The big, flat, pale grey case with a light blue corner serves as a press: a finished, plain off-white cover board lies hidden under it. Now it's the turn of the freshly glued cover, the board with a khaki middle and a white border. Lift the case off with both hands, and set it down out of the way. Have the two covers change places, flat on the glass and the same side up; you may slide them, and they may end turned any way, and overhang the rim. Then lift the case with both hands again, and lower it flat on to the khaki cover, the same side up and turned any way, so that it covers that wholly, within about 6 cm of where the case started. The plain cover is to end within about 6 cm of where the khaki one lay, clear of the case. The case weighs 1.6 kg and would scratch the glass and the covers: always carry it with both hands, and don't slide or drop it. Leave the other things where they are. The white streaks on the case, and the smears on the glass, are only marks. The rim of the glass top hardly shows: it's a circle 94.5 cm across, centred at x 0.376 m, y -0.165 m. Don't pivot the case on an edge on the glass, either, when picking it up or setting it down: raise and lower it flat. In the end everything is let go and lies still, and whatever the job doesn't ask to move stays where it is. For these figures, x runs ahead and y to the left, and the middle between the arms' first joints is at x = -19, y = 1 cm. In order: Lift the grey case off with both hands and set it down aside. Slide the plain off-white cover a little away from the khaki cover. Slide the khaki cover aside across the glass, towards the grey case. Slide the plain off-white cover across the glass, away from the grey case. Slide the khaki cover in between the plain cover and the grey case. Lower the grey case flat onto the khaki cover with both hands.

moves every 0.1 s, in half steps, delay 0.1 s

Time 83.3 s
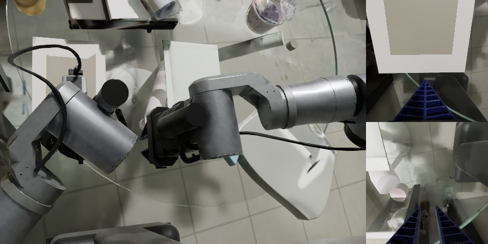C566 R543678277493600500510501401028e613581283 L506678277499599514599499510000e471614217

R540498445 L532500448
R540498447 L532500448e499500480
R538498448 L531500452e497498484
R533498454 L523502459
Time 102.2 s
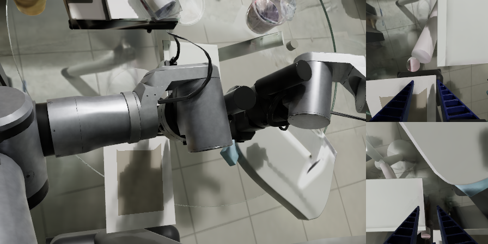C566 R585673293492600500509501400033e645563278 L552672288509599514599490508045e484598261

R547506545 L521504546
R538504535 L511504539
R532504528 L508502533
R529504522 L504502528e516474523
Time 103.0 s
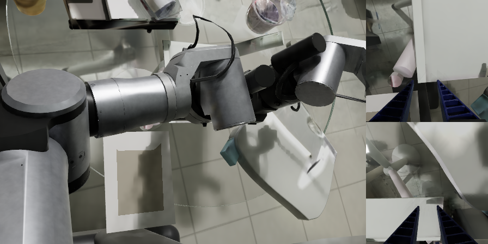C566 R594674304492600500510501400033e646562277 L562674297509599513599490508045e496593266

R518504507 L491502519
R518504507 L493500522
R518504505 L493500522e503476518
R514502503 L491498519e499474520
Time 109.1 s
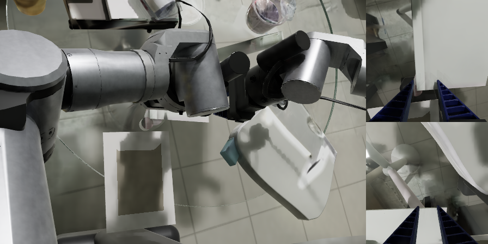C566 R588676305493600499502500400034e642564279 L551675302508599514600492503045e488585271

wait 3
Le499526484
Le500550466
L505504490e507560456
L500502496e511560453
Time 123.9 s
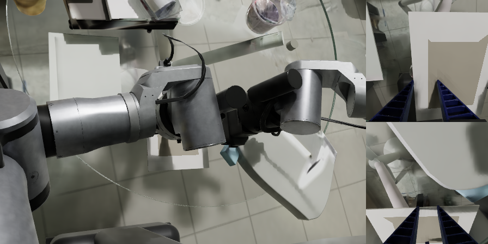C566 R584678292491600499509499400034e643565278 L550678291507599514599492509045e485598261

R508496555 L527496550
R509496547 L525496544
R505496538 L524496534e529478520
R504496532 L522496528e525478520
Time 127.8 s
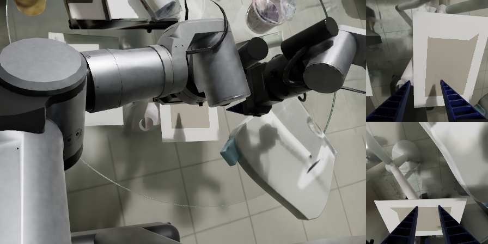C566 R594670307488599499511500401038e646559277 L558671305509599513598489516057e494586271

R535464490500496500509 L508474495496484494518
R529480492500498498505 L504486494496486496510
R524484496 L500490494496488498500
R522486496 L498492496498492498500
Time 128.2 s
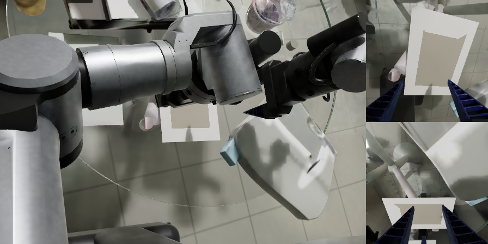C566 R601661306488599499513501401053e653552273 L562664303513598511594484529084e493585272

R516490497500498500500 L496496498
R514494499 L494498500498494500508e494490506
R516494497 L496498500498492500508e494488506
R516494495 L496498502500494500505
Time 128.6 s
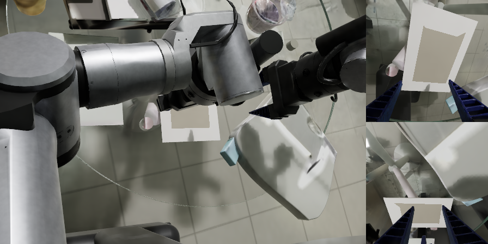C566 R603659305487599499514501401053e655550271 L563663302515598510592482534090e492585272

R516496495 L496498500
R516496495 L494498500498494500500
R514496495498498498500 L494498500498494500500
R510498497 L494500502
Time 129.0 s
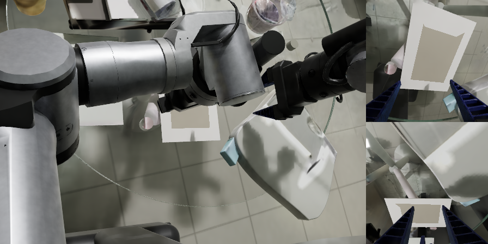C566 R604658305487599499515501401053e656549270 L564662301516598510591481537092e492584272

R510500501 L492502501
R508500501 L492502501
R508502501 L492502501
R508502501 L492502501
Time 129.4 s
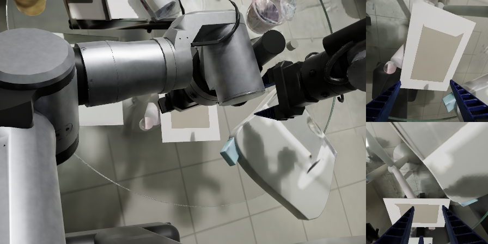C566 R605657305487599499515501401053e656549269 L564661301516598510591481537092e492584272

R508500501 L494502502
R506500498
R504500500
hold
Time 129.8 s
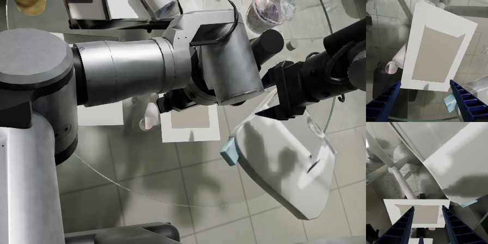C566 R605657305488599499515500401053e656549269 L563662301516598510591482537092e491584272

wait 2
Re500500498
R500500506502496500500e502504498
R499500514504492500500e502510498
R499500518504490500500e502518496
R500500522506488502500e502522496
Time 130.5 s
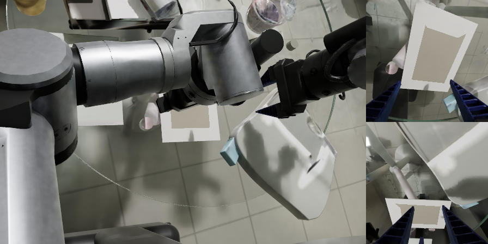C566 R606657306488599500518502402053e656550269 L563662301515598510591482538092e491584272

R502500528506486502500e505526492
R508500531506484500500e505532492
R512498533508484503500e505534488
R522498534508484503500e507536482
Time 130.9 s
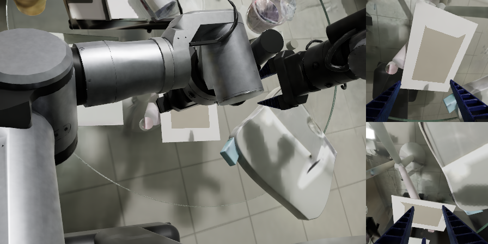C566 R606657312488599503529506405053e657555268 L563662301515598510591482538092e491584272

R530498532508486501500e507540480
R540500529506488500500e508540476
R553502524504490502500e510540473
R565504516504494502500e510540469
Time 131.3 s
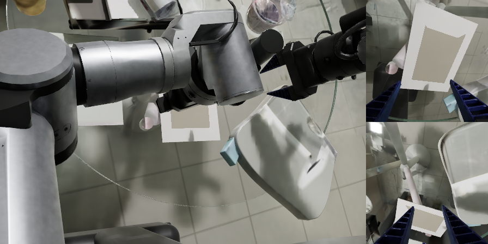C566 R614656319486599507542512410053e659563264 L563662301515598510591482538092e491584272

R578506505502496500500e513540463
R589508494500496500500e513538459
R595510482e513536457
R603512467496502500500e513532453
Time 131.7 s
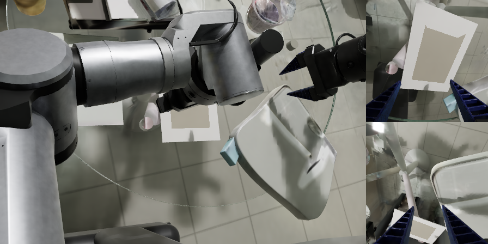C566 R630657319486599508547513413053e661571256 L563662301515598510591482538092e491584272

R607514453494502500500e511530451
R606514445494504502500e511526451
R603514433492506501500e512522449
R597512424492508501500e510518449
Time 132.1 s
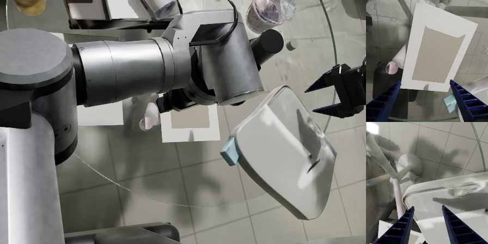C566 R652659310486599504547510412053e663577247 L563662301515598510591482538092e491584272

R590508422494508504500e510516449
R582506419494508504500e507512452
R569506425494506504500e507508458
R555504432494506504500e504506466
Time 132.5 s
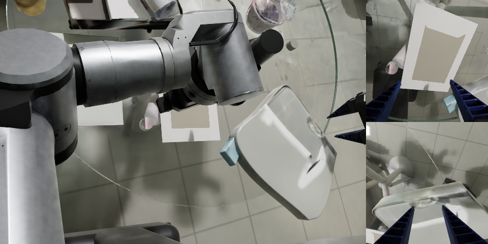C566 R670661294485599500544507410053e665579237 L563662301515598510591482538092e491584272

R544502443494506504500e504504472
R531500456e504502478
R518500473e501502484
R507502488e501502492
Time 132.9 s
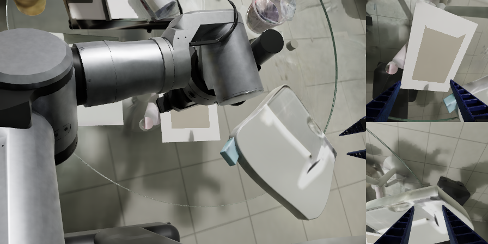C566 R678661284483598497541504409053e666580232 L563662301515598510591482538092e491584272

hold
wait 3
Le500500500
L502500500502496500500e500500500
L506502500502492498500e500502500
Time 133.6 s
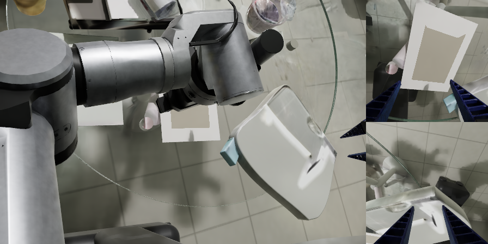C566 R678661283483598497541504409053e666580232 L563662301515598510591482538092e491584272

L508504497502490498500e502502498
L510504499502484498500e502504498
L514504497502482496500e502504498
L519506493502480494500e502504498
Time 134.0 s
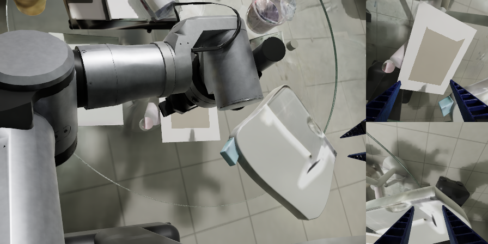C566 R678661283483598497541504409053e666580232 L564662302516598513586480547092e492585272

L519506491502476494500e502504498
L521504491503474492500e504506496
L525504492503474490500e504506496
L527504488501472490500e504506496
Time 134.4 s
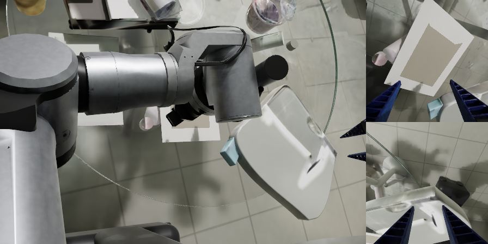C566 R678661283483598497541504409053e666580232 L568663301518597518575475561092e492586271

L529504486501470488500e506506496
L531502484501468486500e504506496
L531502480499468484500e502506496
L534500478497470484500e504506496
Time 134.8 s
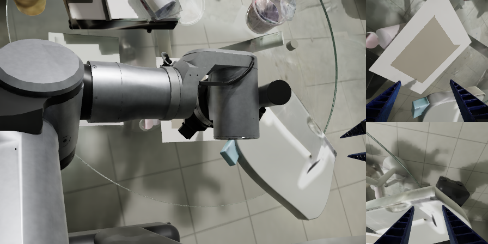C566 R678661283483598497541504409053e666580232 L574663299521595524555468577092e493587271

L534500478497470482500e504506496
L536498476495470480500e504508496
L534498470493470479500e504508494
L534496470493470479500e506506496
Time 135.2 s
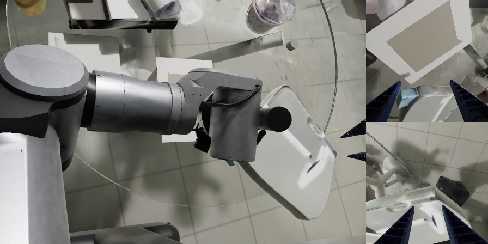C566 R678661283483598497541504409053e666580232 L579663296527592527534465587092e493588270

L536496466491472479500e506506496
L534494466491474479500e506506494
L535494464489474479500e504508494
L533494462487476479500e504506496
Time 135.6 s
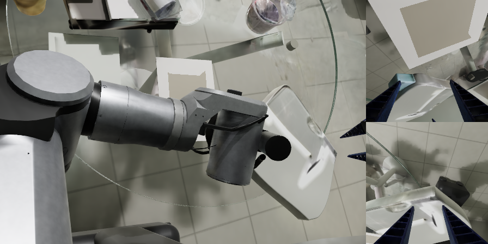C566 R678661283483598497541504409053e666580232 L587662290536589529505467594092e494589269

L531492464487478479500e504506496
L528492466487480481500e504506496
L526492466487482483500e504506496
L524492466487482483500e504504496
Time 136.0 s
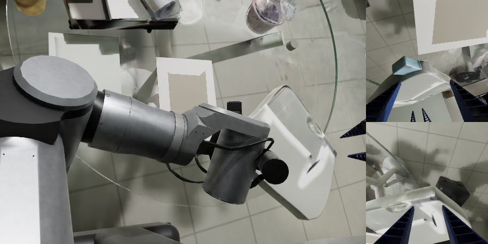C566 R678661283483598497541504409053e666580232 L593660283544586527485477596092e494590268

L522494467489484485500e504504498
L520494471489488487500e504504498
L516494475491492489500e502502498
L511496481493492491500e500502498
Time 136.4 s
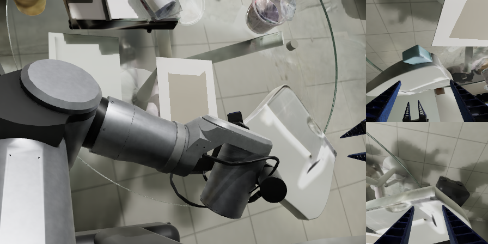C566 R678661283483598497541504409053e666580232 L597659278549583526472487595092e495591268

L509498483494494494500e502502498
L507498488496498496500e502502498
L505498492e500500500
L502500496
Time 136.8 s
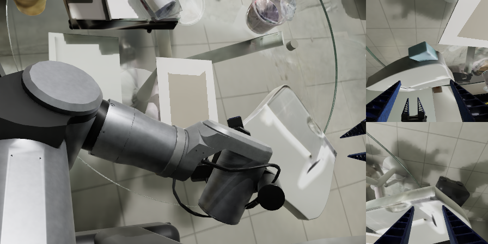C566 R678661283483598497541504409053e666580232 L598658276551582525469491595092e495591268

hold
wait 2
R500508500 L502512498
R498516498 L502526498
R498528500 L500548500
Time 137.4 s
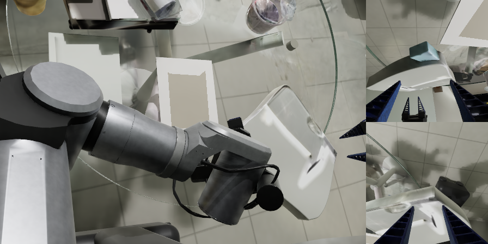C566 R678662283483598497541504409053e666581232 L599660275552582525469491595092e495592267

R498534502 L500558500
R498522502 L498540500
R500518502 L498534500
R500520504 L502536500
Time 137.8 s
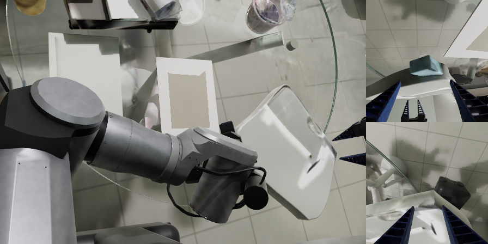C566 R678668282483598497541504409053e664583233 L599668275552582524469492595092e496595264

R498522502 L498540500
R500512504 L500526500
R498510502 L502520502500500500494
R494512502 L504518500500500500494
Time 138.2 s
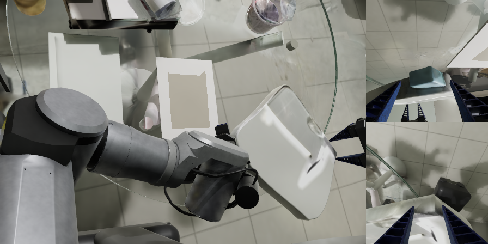C566 R678672282483598497541504409053e663584234 L599674275552582524469492595091e497598262

R494512500 L502518502
R494506500500500500492 L506510502500500500493
R492502499500500500492 L508504503500500500494
R490502499500500502492 L510498501500500498493
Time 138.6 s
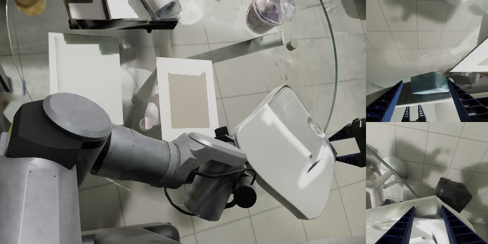C566 R677673282483598497541504409049e663585233 L600677275552582524469492595083e498598261

R484502499500500504495 L512494501
R484502499500500504495 L510494501
R482502499500500506495 L512492501502500496495
R480502499500500506505 L514490499502502496505
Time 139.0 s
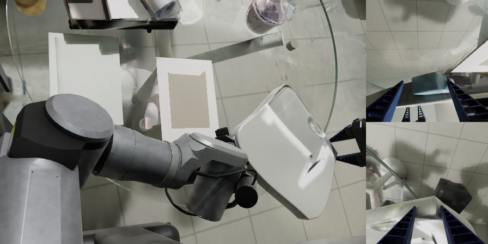C566 R677673282484599497541504409046e663585233 L600677275552582524469492595082e499599261

R478504498 L512490499
R478502498 L512490499
R478502500500500506500e502496502 L512490499
R478502500500500506500 L512490499
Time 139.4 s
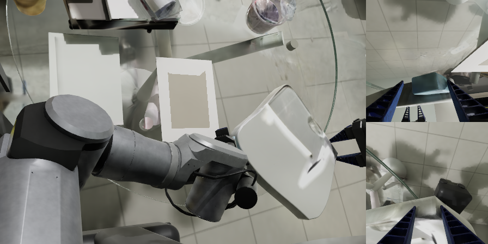C566 R677673282484599497541504409046e663585233 L600677275552582524469492595082e499599261

R480504499498498506500 L512490499
R478502500500498506500 L512490499
R478502500500500506500 L512490499
R478502500500500506500 L512490499
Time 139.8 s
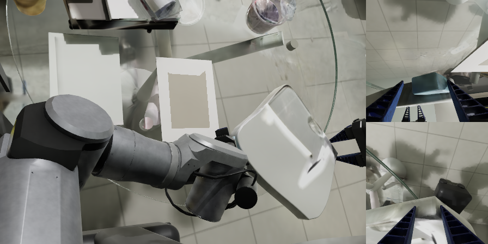C566 R677673282484599497541504409046e663584233 L600677275552582524469492595082e499599261

R478502500500500506500 L512490499
R478502498500500506500 L512490499
R478502500500500506500 L512490499
R478502500500500506500 L512490499
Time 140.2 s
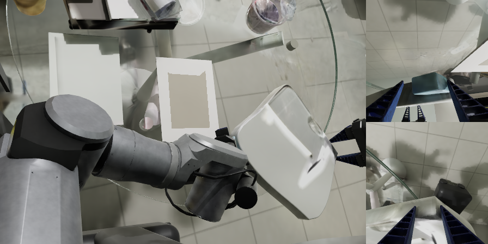C566 R677673282484599497541504409045e663584233 L600677275552582524469492595082e499599261

R478502500500500506500 L512490499
R480500501499498508500 L520486495500500496500
R482498503499496508500 L527480492500500494500
R482484503500498506500 L527466492501502492500
R482472503500498506500 L526454494501502492500
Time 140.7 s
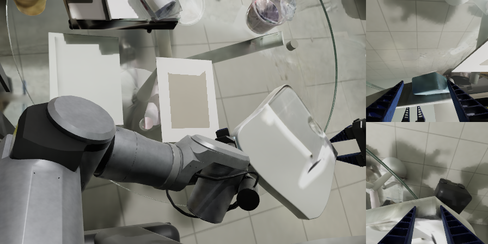C566 R677673282483599497542504409045e663584233 L600677275551582525468491594082e499599261

R482458505 L526436498501504490500
R481450507 L526426502503504490500
R463460508502504504500 L509436515502508494500
R449470507500508504500 L494446524500512496500
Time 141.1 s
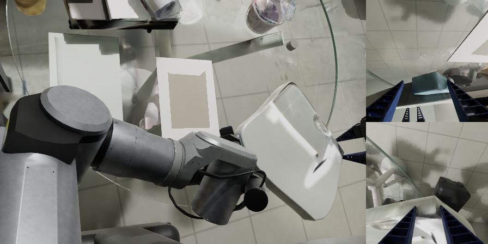C566 R676666282483599497541504409044e665582230 L599670275551583524468492594081e497596264

R433482509502510506500 L477462537500516498500
R427490511502512506500 L475468540500518498500
R435496512502510506500e501502484 L484472535502516498500
R435494512504508506500e501500484 L484474533502516498500
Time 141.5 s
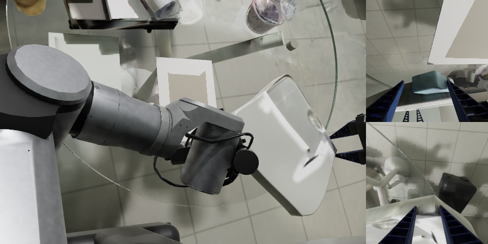C566 R668664283483599498533504406044e665582226 L591668282549585519476492597081e491588270

R427492509502510504500 L479476537500518500500
R425494513504510506500 L477478539500516500500
R425494515504510506500 L481476541502516498500
R421494513502512506500 L479478543502518500500
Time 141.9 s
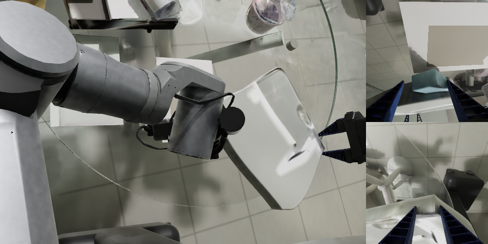C566 R657664284483599500523504403044e665583223 L579667290545588513487492599080e486577275

R425490515504510506500 L481478541502516500500
R425490515504510504500 L483478541502516498500
R419492514504512504500 L481480543502518500500
R421492517506510506500 L483482541504514500500
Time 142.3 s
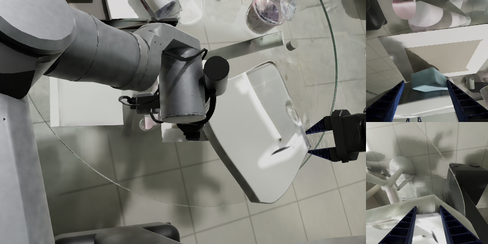C566 R645664284484599501513503401044e663587221 L569667299541591508498492600080e484569278

R421490517506510506500 L485480539502514500500
R413490516504512506500 L479482541502516500500
R419488518505508508500 L487480541502512500500
R418486522506508506500 L487482539502510500500
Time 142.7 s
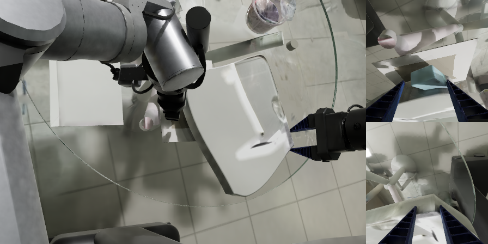C566 R633664285483599503503504400044e660591220 L559667308536593505510491599079e482566278

R412488520506512506500 L485484541502514500500
R420486521508508507500 L490486533500512500500
R420486521506508506500 L492486532500512500500
R414486522506512506500e484518523 L490486535500514500500
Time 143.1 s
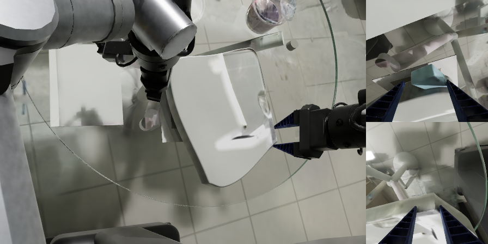C566 R621664286484599505493504400044e656595221 L550667316530595503520491598079e482567278

R426484523508506507500e491510519 L496488526500510498500
R434486524508506507500 L503490520500508498500
R428490523506510506500 L500492522500512500500
R426494523506508506500 L498502522500510500500
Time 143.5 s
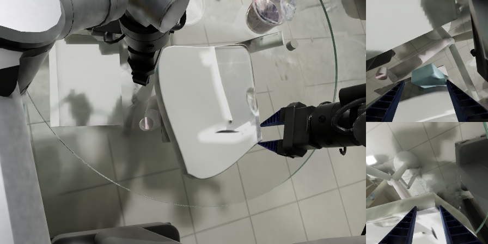C566 R611664287484599506485504401043e653598224 L542667323526597502528490595079e484569278

R442500524508504507500 L509510513498508498500
R461506517506502506500 L520512499496504494500
R473508518506500504500e499500508 L524512494496502494500
R483506515506500504500e503496508 L525510492
